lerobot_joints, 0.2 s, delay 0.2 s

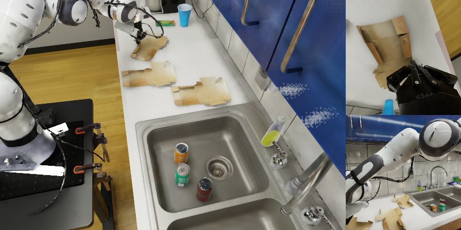R joints 46 57 9 -74 -1 141 -2, 474 634 35, 3 21 -98, -76 63 12, 2. Camera 407 -573 789, 14 62 -77, 97 -22 0
{"j1.pos": 45.5, "j2.pos": 57.1, "j3.pos": 8.8, "j4.pos": -73.5, "j5.pos": -0.6, "j6.pos": 140.8, "j7.pos": -2.2, "grip.pos": 2}

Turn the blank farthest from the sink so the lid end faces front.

{"j1.pos": 51.8, "j2.pos": 56.8, "j3.pos": 2.2, "j4.pos": -74.1, "j5.pos": 2.4, "j6.pos": 143.4, "j7.pos": 21.0, "grip.pos": 1}
